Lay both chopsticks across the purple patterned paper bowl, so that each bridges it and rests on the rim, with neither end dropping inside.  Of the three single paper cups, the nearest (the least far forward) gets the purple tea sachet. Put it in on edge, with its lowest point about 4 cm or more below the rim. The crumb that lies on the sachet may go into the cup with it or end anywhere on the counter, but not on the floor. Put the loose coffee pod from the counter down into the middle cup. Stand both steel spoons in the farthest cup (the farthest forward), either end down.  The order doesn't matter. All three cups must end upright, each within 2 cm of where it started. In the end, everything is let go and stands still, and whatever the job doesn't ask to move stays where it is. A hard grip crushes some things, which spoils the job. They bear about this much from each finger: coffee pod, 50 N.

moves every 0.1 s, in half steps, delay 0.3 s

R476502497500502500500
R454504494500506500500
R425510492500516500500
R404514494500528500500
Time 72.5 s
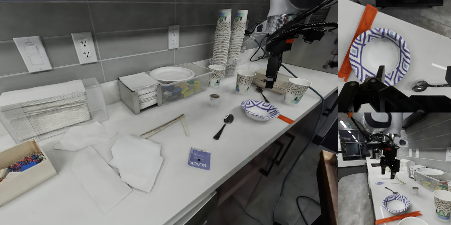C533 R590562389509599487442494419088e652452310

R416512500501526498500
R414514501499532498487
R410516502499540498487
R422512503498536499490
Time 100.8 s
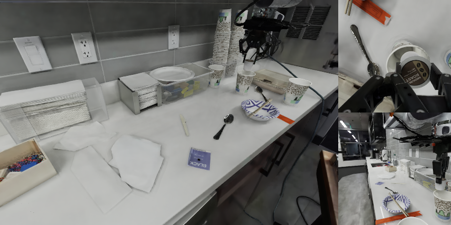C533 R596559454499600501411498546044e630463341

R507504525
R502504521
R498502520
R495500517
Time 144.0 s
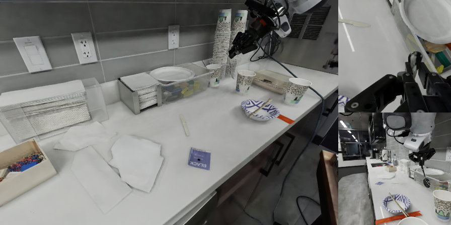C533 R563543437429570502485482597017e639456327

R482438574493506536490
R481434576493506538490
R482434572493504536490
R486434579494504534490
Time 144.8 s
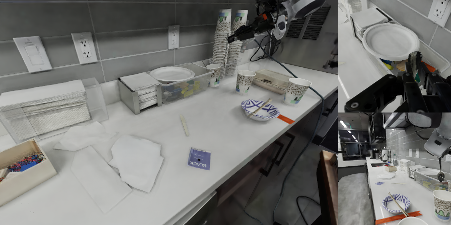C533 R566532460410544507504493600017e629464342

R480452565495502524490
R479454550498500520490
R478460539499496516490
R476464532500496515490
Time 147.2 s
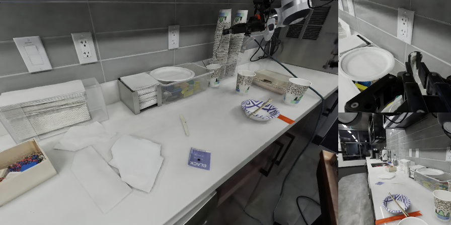C533 R566528480404527508509500600017e625478359

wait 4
R504512499
R507526498
R511540499499502502490
R513548498
R518554495
R519556493505498504490
R519556491506498506490
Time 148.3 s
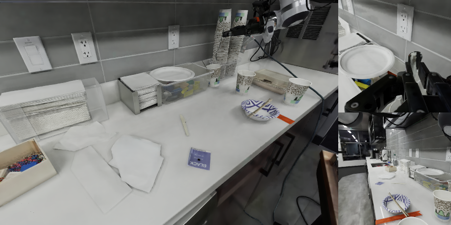C533 R566533481404527509510502600017e625479360

R519556491506498506490
R519556491506498506490
R517554491507500504490
R517552491507500504490
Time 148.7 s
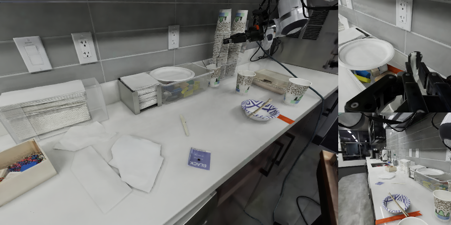C533 R569541481404527509510502600017e625482363

R516550488505500504490
R516548488505498506490
R516546490506498506490
R516542490506498506490
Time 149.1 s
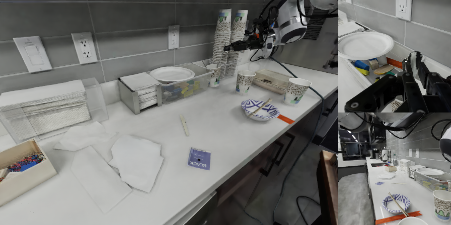C533 R571550481404526509510502599017e625485365

R515538492506500506490
R511526493507500504490
R509522492507500504490
R507518490507500504490
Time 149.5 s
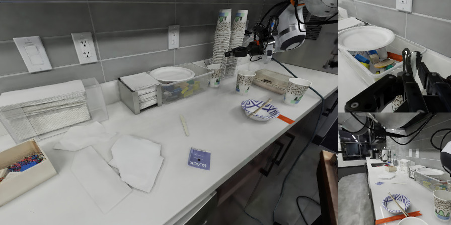C533 R574557480403524508509503600017e626487368

R505514489505498504490
R507516490505498504490
R507516492506500506490
R507514492506500506490
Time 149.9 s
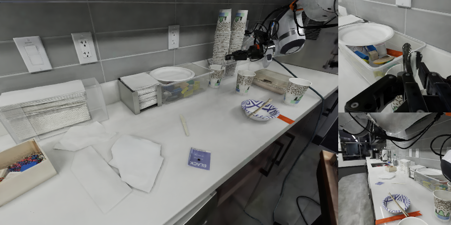C533 R575560480403523509509502600017e626489369

R507514492506500506490
R507516492507500504490
R505510491507500504490
R503506490506500502490
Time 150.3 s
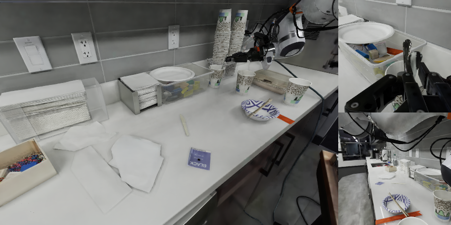C533 R575562480403521509509503600017e626490370

R502502492506500502490
R500500492506500502490
R500498492506500502490
R500498492506500502490
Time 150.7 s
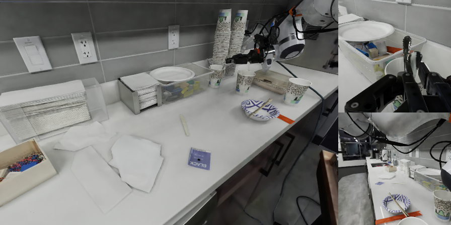C533 R576564480403521509510502600017e627491371

R502498492
R502498492
R502496494
R502496494
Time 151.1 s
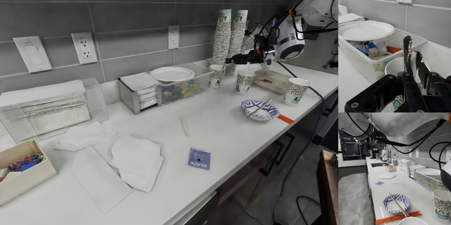C533 R576564480402520509509501600017e627491371

R501496496
R501496498
hold
hold
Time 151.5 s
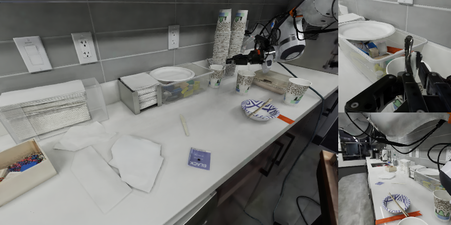C533 R576564479402519509509500600017e627490370

hold
hold
hold
hold
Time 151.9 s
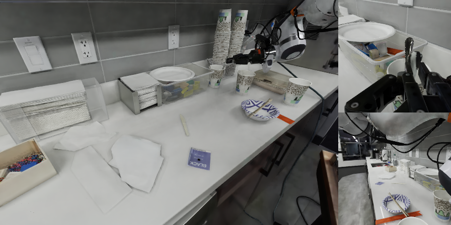C533 R576563479402519509509500600017e627490370

hold
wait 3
R500502500500498500518
R500502500500498500518
R500502500500498500518
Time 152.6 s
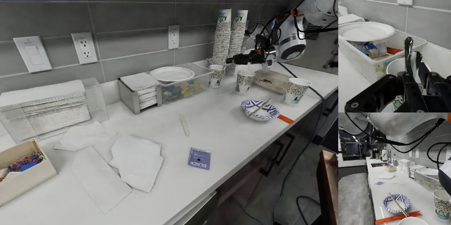C533 R576563479402519510510500600017e627490370

R500502500500498500509
hold
hold
hold
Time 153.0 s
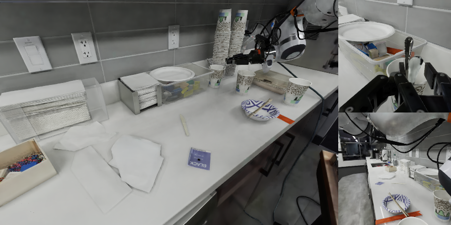C533 R576563479402519510510500600034e627490370

hold
hold
hold
hold
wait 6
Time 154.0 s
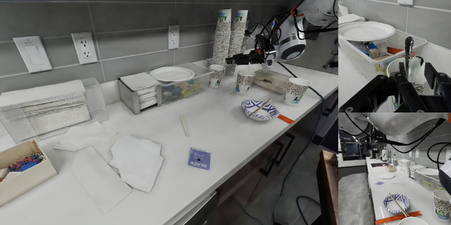C533 R576564479402519509509500600034e627490370

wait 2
R521484498
R543472496
R556462473501500498500
R561452450501500496500
R545458449
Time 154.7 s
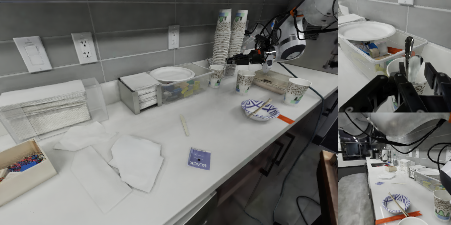C533 R577563479402519508508499600034e628490370

R516468427504498493500
R494482408510496488500
R479492391513494485500
R480496408510498486500
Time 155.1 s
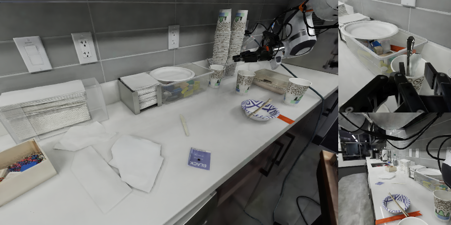C533 R585559475403522506506499600034e630485368

R476498405513496485500
R478502401514496481500
R478504393517494478500
R482500409514496481500
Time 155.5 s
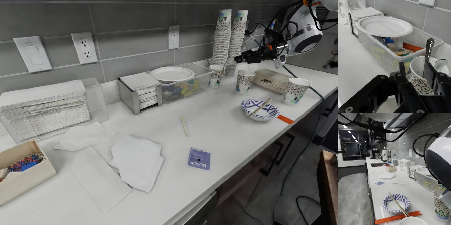C533 R582559464404528502500493600034e630478361

R480500406516494482500
R480504402519492479500
R479508397520492477500
R473508389520490475500
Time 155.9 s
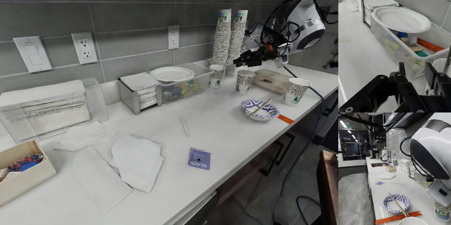C533 R578560453407538498492487599034e629471352

R470508386523488473500
R474508394520488477500
R474510394522488475500
R474516392522486475500
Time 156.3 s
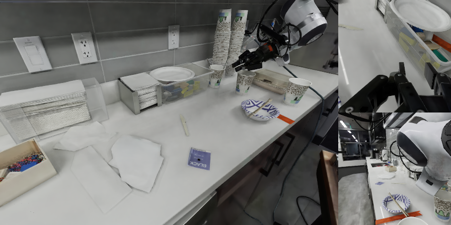C533 R573562441414551496482479596034e631464343

R478516401519488479500
R472518400520486477513
R472522398523484473513
R477518410520486477511
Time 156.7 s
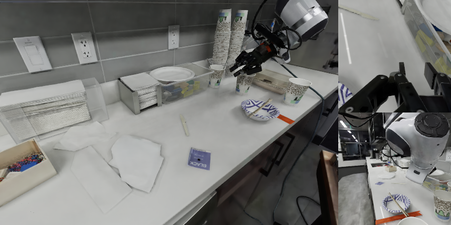C533 R568564429423563495471472591034e634459333

R474520406518486476500
R473522404518488474500
R479520416515492477500
R475522411516490476513
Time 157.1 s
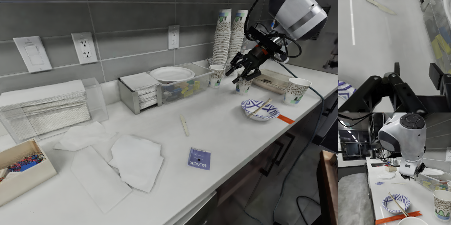C533 R562568419433574495457466584048e638456327

R473526408519488472513
R483524419515490477511
R478524414516490476514
R479526412518488474513
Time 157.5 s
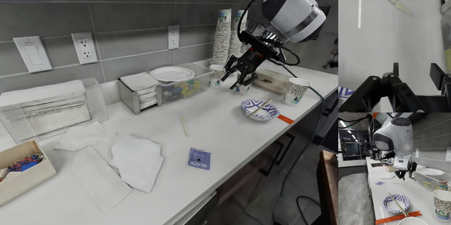C533 R557571409444583498445465576060e639455322

R484522422515492477513
R479524416517490478506
R478526414518488474500
R484522422515490477500
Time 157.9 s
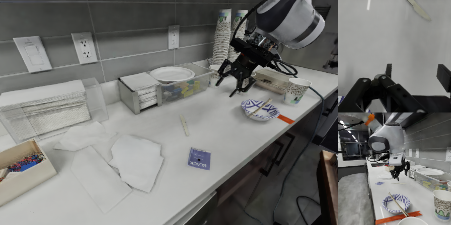C533 R551574400457590502434466567074e639454319

R479522416517490478514
R478522414520490477514
R483522424517490480511
R481524419517490480500
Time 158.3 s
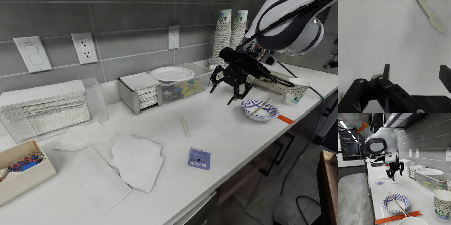C533 R545577390469595508424471558077e637454317

R481526419517490478500
R485526426515490477500
R482528421516490476500
R478528420516490474500
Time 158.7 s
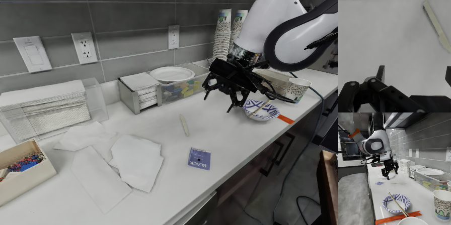C533 R540579379480597516416475548088e636454316

R472526420516490474500
R465528416516490476500
R462528413514488475500
R462528413514488475500
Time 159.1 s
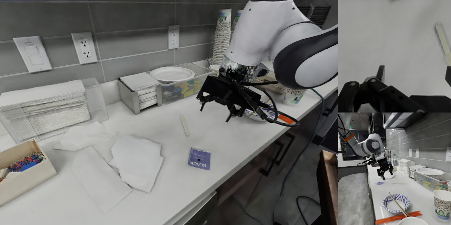C533 R536583368491596525410482539088e632455314

R462530413513490477500
R464530420513492479500
R470528428512494483500
R478524443509494484500
